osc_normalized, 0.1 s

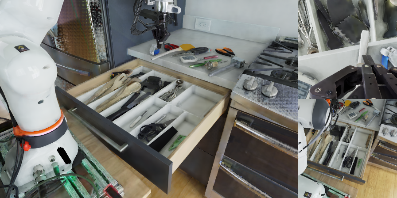R 665 162 66, -10 2 -99, 15 99 1, 2. Camera -63 -514 412, 56 59 -57, 72 -70 -2

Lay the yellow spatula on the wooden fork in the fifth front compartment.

[0.059, -0.011, -0.030, 0.047, 0.004, -0.017, 0.29]
